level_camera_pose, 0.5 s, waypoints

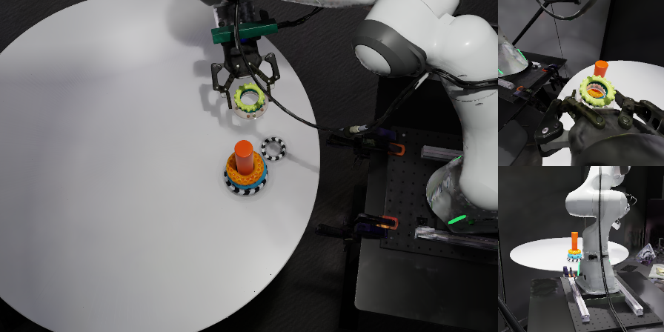R 0 1309 541, 17 48 -86, -98 3 -18, 85. Camera 1489, 0 96 29, 100 0 0
R500827385517548414402503482085

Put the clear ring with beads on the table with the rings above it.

R500855401510550414401500488045
